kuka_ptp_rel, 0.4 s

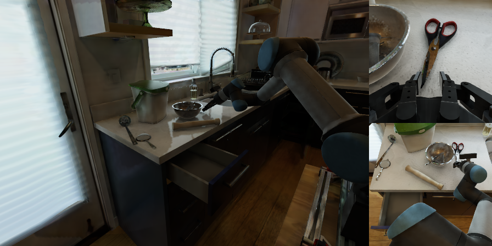R joints -217 -31 71 -170 -58 -33, 854 -324 33, 75 8 -66, 12 -99 1, 30. Camera 156 657 393, 63 -68 -36, -74 -67 -2

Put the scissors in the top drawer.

PTP_REL {A1 0.54, A2 1.59, A3 -2.41, A4 0.87, A5 -0.66, A6 -0.03}
GRIP(29.6)
